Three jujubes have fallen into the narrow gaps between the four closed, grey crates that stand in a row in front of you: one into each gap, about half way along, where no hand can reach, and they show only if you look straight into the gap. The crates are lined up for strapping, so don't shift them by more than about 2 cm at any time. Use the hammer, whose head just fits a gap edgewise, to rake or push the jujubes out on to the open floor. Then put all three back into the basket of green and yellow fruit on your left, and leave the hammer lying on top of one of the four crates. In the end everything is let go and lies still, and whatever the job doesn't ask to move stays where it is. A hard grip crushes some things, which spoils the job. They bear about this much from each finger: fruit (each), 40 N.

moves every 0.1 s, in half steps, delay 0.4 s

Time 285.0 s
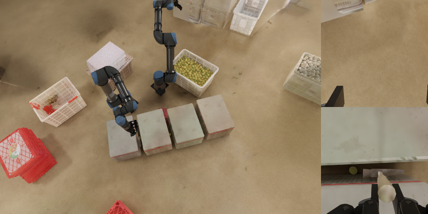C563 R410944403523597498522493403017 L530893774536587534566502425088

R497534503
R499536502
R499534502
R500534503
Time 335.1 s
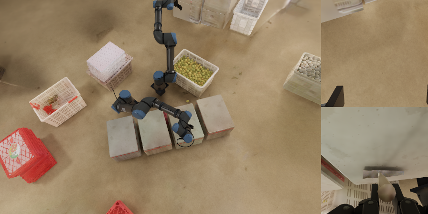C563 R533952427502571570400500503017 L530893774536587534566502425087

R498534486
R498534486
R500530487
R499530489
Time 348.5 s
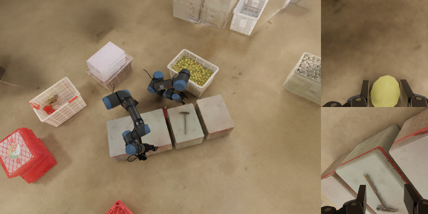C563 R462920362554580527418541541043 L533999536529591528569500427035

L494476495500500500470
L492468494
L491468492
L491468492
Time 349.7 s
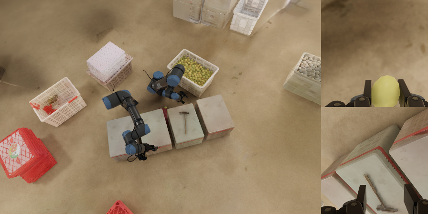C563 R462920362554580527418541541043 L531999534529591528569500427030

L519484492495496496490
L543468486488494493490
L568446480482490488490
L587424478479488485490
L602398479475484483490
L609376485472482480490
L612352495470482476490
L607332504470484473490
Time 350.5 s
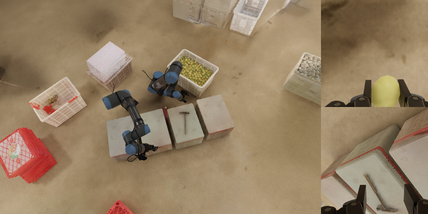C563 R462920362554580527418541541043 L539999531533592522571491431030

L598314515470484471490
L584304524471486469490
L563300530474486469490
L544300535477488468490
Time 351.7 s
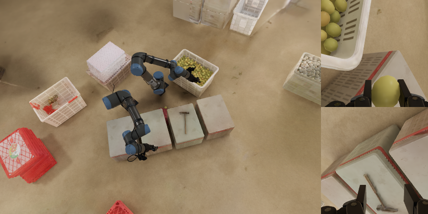C563 R462920362554580527418541541043 L573938539572570496565432466030

hold
hold
hold
L514522524498494509490
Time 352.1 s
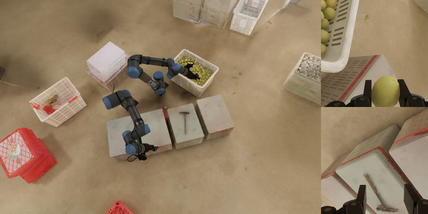C563 R462920362554580527418541541043 L572928541576565496561427468030

L540586591498478532490
L556666679492458561490
L539726745486442581490
L514656671489460555490
L480652661484462554490
L458638641480464551490
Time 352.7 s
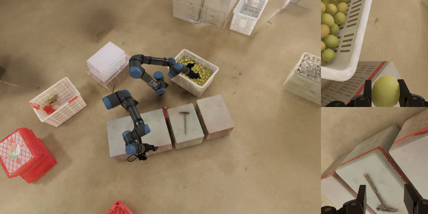C563 R462920362554580527418541541043 L574933546572570499566431471030

L452644649477462551490
L470566566488482524490
L492518517498496506490
hold
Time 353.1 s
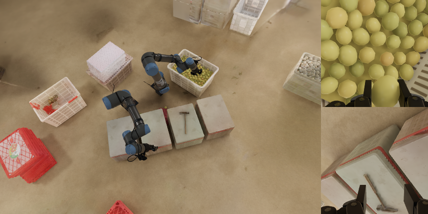C563 R462920362554580527418541541043 L579963578540591508592461496030

hold
hold
L498502499500500500532
L498504499500500500532
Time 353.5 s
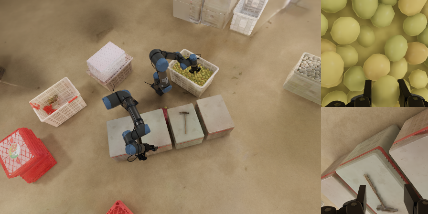C563 R462920362554580527418541541043 L572981597517598504597483515030

L500504500500500500532
L500502500500500500523
L500488500500500500510
L500476500
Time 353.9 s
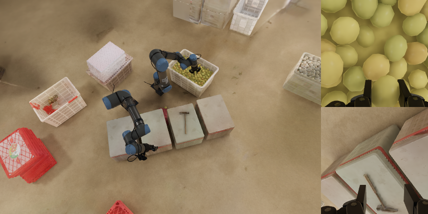C563 R462920362554580527418541541043 L572981597517598504597483515035

L500466500
L500466500
L502476501
L502488501
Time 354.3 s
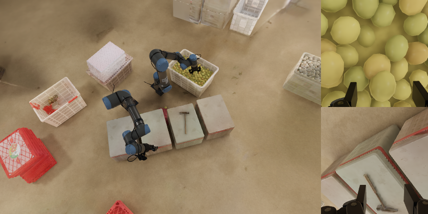C563 R462920362554580527418541541043 L572981597517598504597483515062

hold
hold
hold
L491488482503508503500
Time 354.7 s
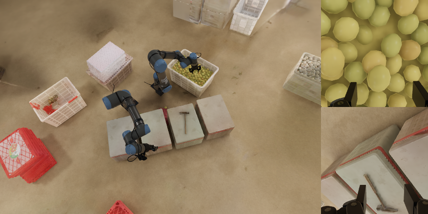C563 R462920362554580527418541541043 L572976597517598504597483515062

L466460437515532504500
L431426385529562508500
L392404356542584508500
L373404364547588509500
L376420395541578507500
L411448436527554504500
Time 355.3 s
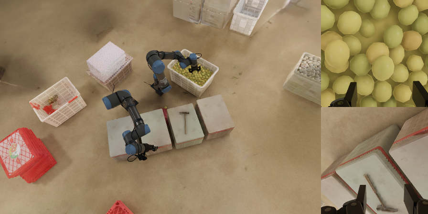C563 R462920362554580527418541541043 L569971591516598507599484503062

L456478472512524502500
L488496493504506501500
hold
hold
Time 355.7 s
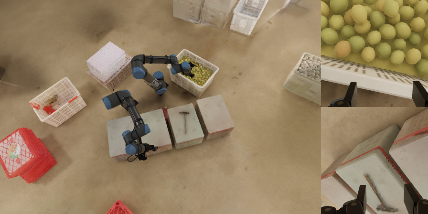C563 R462920362554580527418541541043 L550957570518596523589494455062

hold
L502510491497502500500
L507538469496510505500
L509580435492520509500
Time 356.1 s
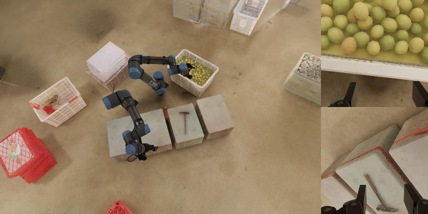C563 R462920362554580527418541541043 L545954566520594526584498446062

L501624400490530515500
L482656372488536518500
L450680355488542524500
L411692346489546527500
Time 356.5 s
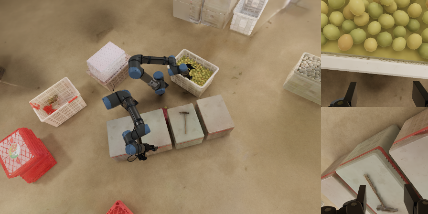C563 R462920362554580527418541541043 L546958563519595524582498443062

L368692355489546530500
L334682374490546531500
L311662404493546531500
L301638434496544527500
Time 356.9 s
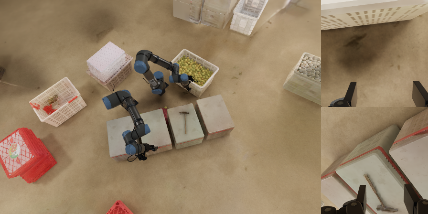C563 R462920362554580527418541541043 L543981544514598515570501428062

L307608465497538526500
L334580489500530523500
L369554503502524517500
L418532506502516510500
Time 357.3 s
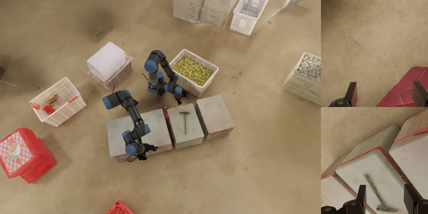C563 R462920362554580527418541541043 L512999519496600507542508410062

L463514504500508503500
L492504501
hold
hold
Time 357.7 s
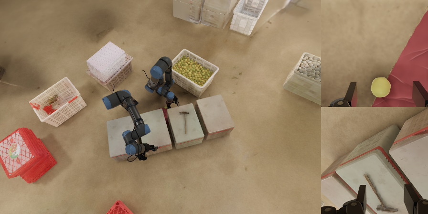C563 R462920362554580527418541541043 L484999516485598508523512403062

hold
L496512502500500503494
L494522501500500503494
L492532501500500500494
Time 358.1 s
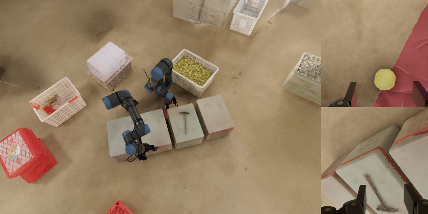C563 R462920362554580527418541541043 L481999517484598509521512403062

L494532501
L492532501
L494528501
L494524501
L498514499
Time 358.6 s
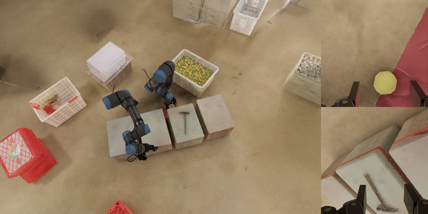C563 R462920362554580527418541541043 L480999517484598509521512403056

L498506499500500500481
L501500498500500500481
L500498500500500500476
L500498500500500500492
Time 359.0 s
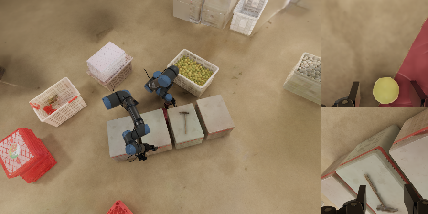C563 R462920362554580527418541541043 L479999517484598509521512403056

L500498500500500500487
L500498500500500500493
L500496500500500500470
L500496500500500500473
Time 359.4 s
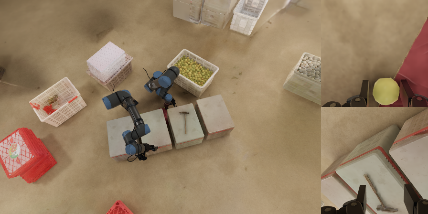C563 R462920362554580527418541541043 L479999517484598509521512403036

L500486500500500500473
L503476500500500500473
L504466498
L505466497
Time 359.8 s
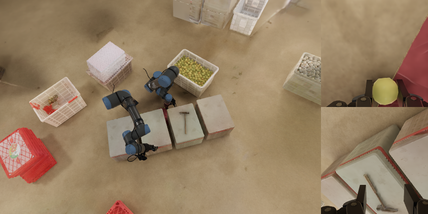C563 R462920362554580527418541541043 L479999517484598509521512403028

L505466497
L505470497
L504482498
L503494500
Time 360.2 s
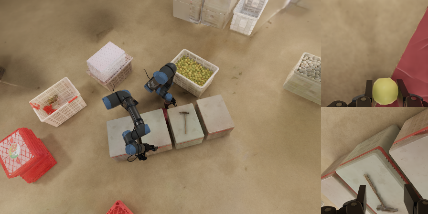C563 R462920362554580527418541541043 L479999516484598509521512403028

hold
hold
hold
hold
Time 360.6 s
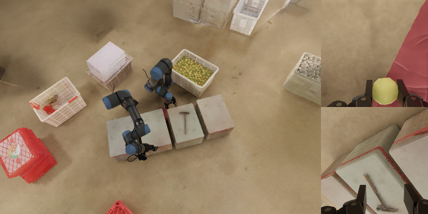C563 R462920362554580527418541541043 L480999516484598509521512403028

L517494498500498497490
L560476492496492486490
L624448487493484471490
L686412493490476456490
L728374514490468443490
L747334550493460433490
L660382544496472453490
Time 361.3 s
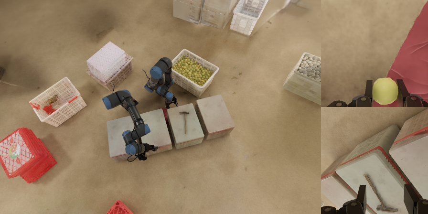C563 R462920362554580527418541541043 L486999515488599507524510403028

L650362569499470453490
L644334598503464448490
L629346591502468453490
L596346603505468455490
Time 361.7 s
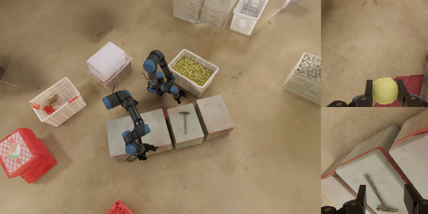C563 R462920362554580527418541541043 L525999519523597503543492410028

L574340616507466457490
L577294650508456445490
L537340620508466458490
L515398577506478474490
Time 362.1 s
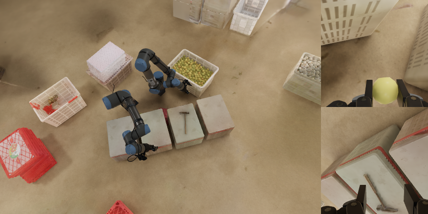C563 R462920362554580527418541541043 L548982534548587511556479420028

L505454535503490490490
L501486508
hold
hold
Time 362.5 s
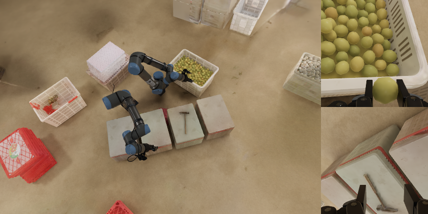C563 R462920362554580527418541541043 L558954554565572526564466431027

hold
L513514506497498507490
L543554527484490526490
L575606560468478549490
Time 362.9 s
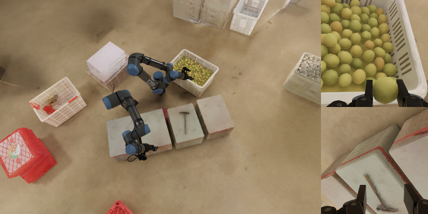C563 R462920362554580527418541541043 L559948559567568530566465433027

L584644591450466565490
L572650605439458566490
L550630600438458555490
L529586572454468535490
L511542534477484515490
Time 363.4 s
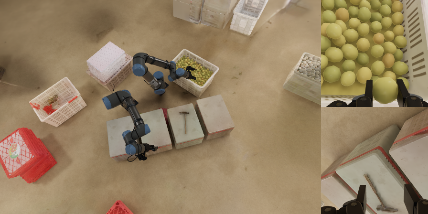C563 R462920362554580527418541541043 L565956563555579527574469440027

L502510507495496503490
hold
hold
hold
